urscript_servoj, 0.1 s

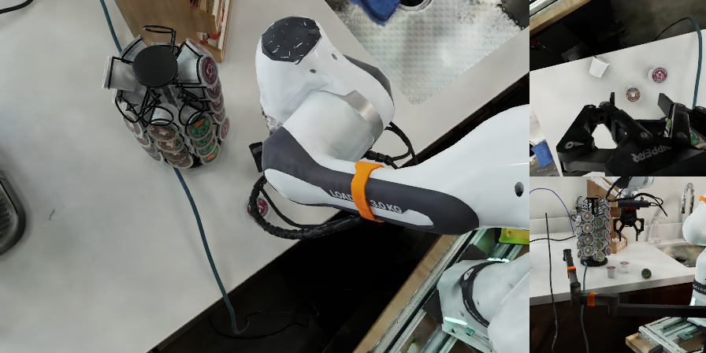R joints -6 -9 11 -138 8 121 28, 427 62 164, -16 9 -98, 48 88 0, 72. Camera 326 263 1029, 14 -17 -98, -77 -64 0
servoj([-0.1007, -0.1521, 0.1890, -2.4102, 0.1434, 2.1105, 0.4850])
rq_move(47)

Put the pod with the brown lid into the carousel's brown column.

servoj([-0.1410, 0.0880, 0.1445, -2.2320, 0.2502, 2.0080, 0.5006])
rq_move(46)
